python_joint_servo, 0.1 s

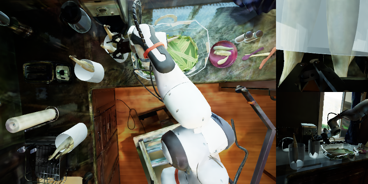R joints -14 44 18 -87 77 124 -130, 766 196 385, 31 89 -33, -95 30 -8, 58. Camera 490 51 1066, -4 9 -100, -31 -95 -7
arm.servo_j([-0.237, 0.769, 0.314, -1.527, 1.336, 2.172, -2.276])
arm.gripper.move(0.058)

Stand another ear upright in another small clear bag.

arm.servo_j([-0.292, 0.701, 0.299, -1.593, 1.328, 2.119, -2.280])
arm.gripper.move(0.059)
